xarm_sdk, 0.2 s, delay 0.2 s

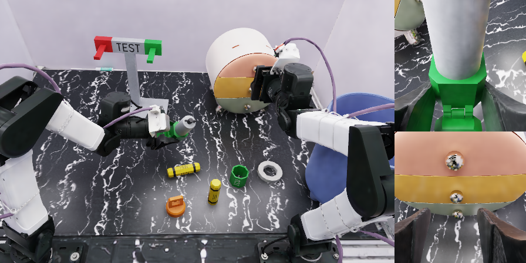R 424 -247 209, 98 12 -15, 12 -99 0, 49. L 324 5 97, 21 -96 -19, -87 -10 -47, 46. Camera -254 -10 708, 69 -6 -72, -2 -100 6
right.set_servo_cartesian([424.3, -247.3, 208.5, -180.0, -81.6, 7.0])
right.set_gripper_position(479)
left.set_servo_cartesian([323.9, 5.1, 97.3, -112.2, -59.2, -148.4])
left.set_gripper_position(446)

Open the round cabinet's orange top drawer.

right.set_servo_cartesian([459.0, -243.2, 226.0, -181.7, -82.8, 8.7])
right.set_gripper_position(480)
left.set_servo_cartesian([323.9, 5.1, 97.2, -112.2, -59.2, -148.3])
left.set_gripper_position(342)
